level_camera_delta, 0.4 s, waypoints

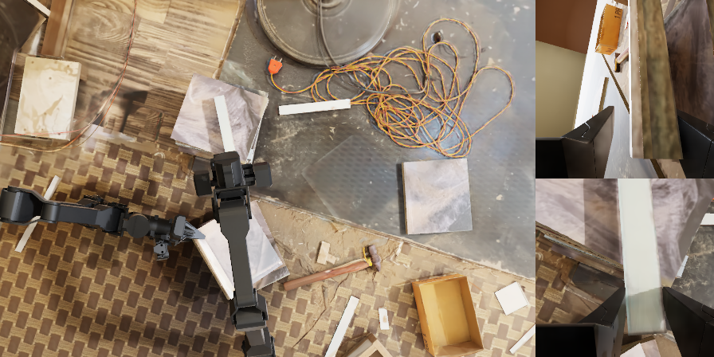R -87 1308 99, -7 88 47, 99 0 14, 24. L -186 1422 -84, 93 27 -24, -32 92 -21, 37. Camera 1537, 0 100 6, 100 0 0

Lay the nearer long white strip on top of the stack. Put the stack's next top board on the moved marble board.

R485526511500497499476 L501529501501497517526
